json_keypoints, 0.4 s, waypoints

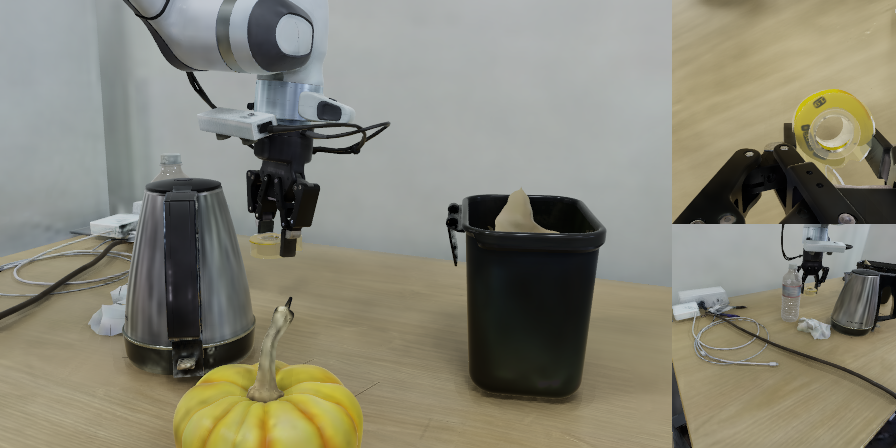R 712 14 72, -9 8 -99, 47 88 2, 53. Camera -93 -432 304, 89 40 -22, 41 -91 0
{"arm": {"points": [723.2, 4.9, 191.4, 694.6, -18.1, 71.4, 729.2, 46.3, 73.1]}}

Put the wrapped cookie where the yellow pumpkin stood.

{"arm": {"points": [757.9, 25.1, 137.0, 734.5, 21.2, 18.1, 754.5, 48.1, 18.1]}}
